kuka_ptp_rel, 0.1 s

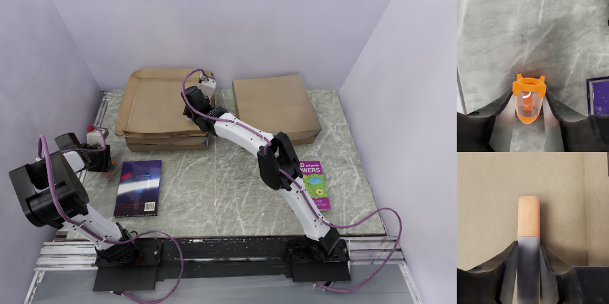R joints 44 141 125 -14 27 42, 515 124 139, 86 22 -45, 3 -91 -40, 22. L joints 32 97 47 -7 21 32, 330 458 19, 62 -4 -78, -10 -99 -2, 28. Camera -122 7 858, 51 -3 -86, -2 -100 2

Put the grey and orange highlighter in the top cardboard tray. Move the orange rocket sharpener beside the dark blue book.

R: GRIP(12.1)
L: PTP_REL {A1 0.05, A2 0.02, A3 0.00, A4 0.03, A5 0.09, A6 0.08}
L: GRIP(12.0)
